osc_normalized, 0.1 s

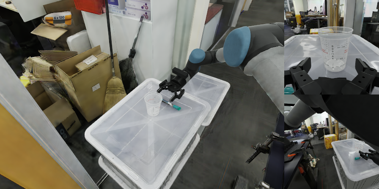R 687 -171 63, 17 97 -17, 99 -17 0, 85. Camera 385 408 713, 44 -56 -70, -81 -58 -5

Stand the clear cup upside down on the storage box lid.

[0.017, 0.055, -0.014, 0.000, 0.000, 0.000, -1.00]
